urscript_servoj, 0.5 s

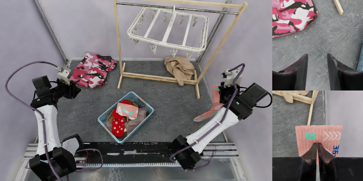R joints -57 51 69 -54 -43 -44, 209 -439 311, 90 -12 -43, 1 -96 28, 2. L joints 24 53 52 -35 43 27, 278 312 237, 81 -39 -43, -43 -90 1, 32. Camera -193 1 891, 57 -2 -82, -1 -100 2
servoj([-0.9925, 0.8832, 1.2036, -0.9356, -0.7481, -0.7664]) # right
rq_move(248) # right
servoj([0.4228, 0.9232, 0.9043, -0.6151, 0.7519, 0.4700]) # left
rq_move(160) # left

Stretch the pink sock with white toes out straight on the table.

servoj([-0.7781, 1.0036, 1.1425, -0.6124, -0.6247, -0.6363]) # right
rq_move(255) # right
rq_move(162) # left
